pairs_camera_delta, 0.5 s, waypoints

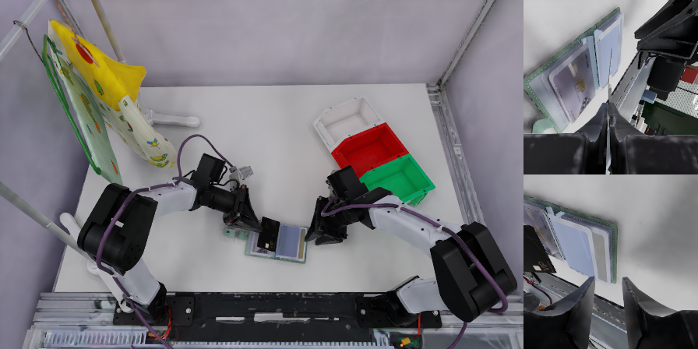R 137 167 964, -46 34 82, 87 36 34, 29. L -10 137 962, 87 35 35, 47 -34 -82, 0. Camera 972, -3 -48 -88

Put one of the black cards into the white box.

R: position x=-10 y=-25 z=-60 rotation rx=+3.3 ry=-23.8 rz=+10.9 grip=+1 | L: position x=-2 y=-8 z=-18 rotation rx=-1.3 ry=+4.6 rz=-2.4 grip=-1
